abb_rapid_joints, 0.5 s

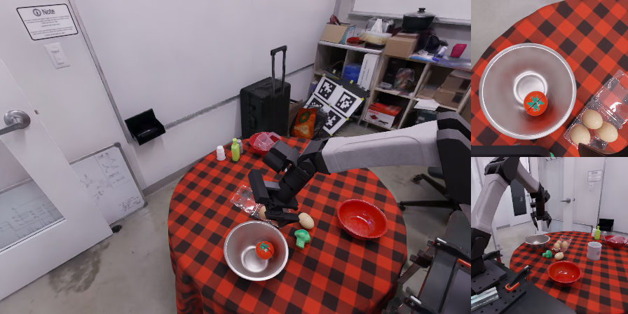R joints 13 128 98 -37 -13 -42, 475 120 181, 32 31 -90, 83 -55 11, 70. Camera 227 494 761, 58 -51 -63, -69 -72 -5
MoveAbsJ [13.0,127.5,97.9,-37.2,-13.3,-42.1], vmax, fine, tool0;
g_MoveTo 69.7;

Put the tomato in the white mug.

MoveAbsJ [16.6,151.4,124.2,-54.6,-14.9,-57.0], vmax, fine, tool0;
g_MoveTo 69.3;
